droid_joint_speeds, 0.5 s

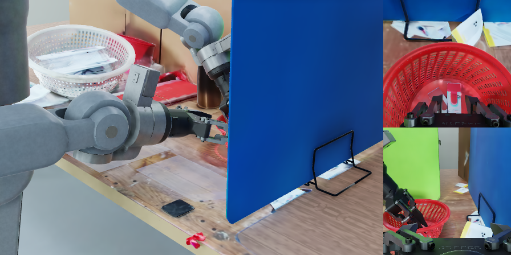R joints -98 80 34 127 9 -13 -5, 417 -215 136, 95 14 -27, 14 -99 -1, 103. L joints -20 -75 83 -64 -67 22 27, 562 -120 27, 11 -57 -82, -99 -17 -1, 34. Camera -112 -908 483, 50 78 -38, 84 -54 -1

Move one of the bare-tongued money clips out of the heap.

[0.00, 0.00, 0.00, 0.00, 0.00, 0.00, 0.00, 0.00, -0.24, 0.28, -0.07, -0.36, -0.03, 0.17, 0.06, 0.66]
